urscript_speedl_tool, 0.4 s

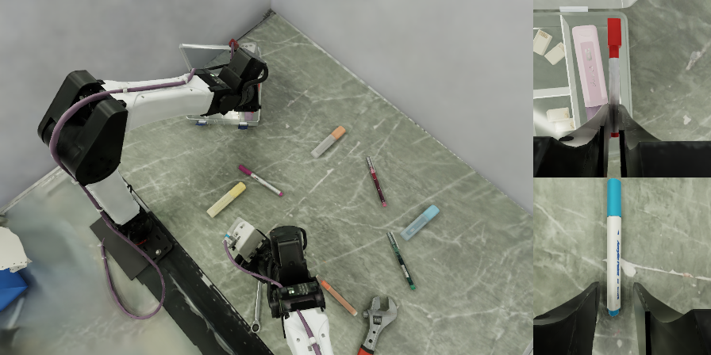R -25 722 35, -54 75 37, 58 1 82, 32. L -39 693 443, 20 76 62, 98 -17 -10, 8. Camera 748, 0 95 31, 100 0 0

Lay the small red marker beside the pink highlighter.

speedl(in_tool([0.000, 0.000, 0.000, 0.00, 0.00, 0.00]), a=5) # right
rq_move(166) # right
speedl(in_tool([0.004, -0.002, 0.001, 0.00, 0.00, -0.01]), a=5) # left
rq_move(255) # left
